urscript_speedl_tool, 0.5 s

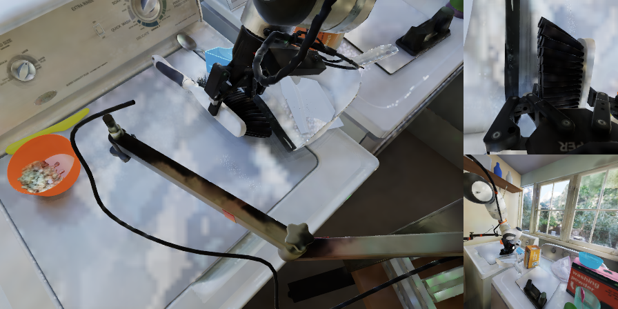R -7 497 357, -37 87 -34, -73 -50 -47, 71. Camera 533, 0 89 46, 100 0 0

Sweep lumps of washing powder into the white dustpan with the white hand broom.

speedl(in_tool([-0.001, -0.003, 0.006, 0.00, 0.00, 0.00]), a=5)
rq_move(159)
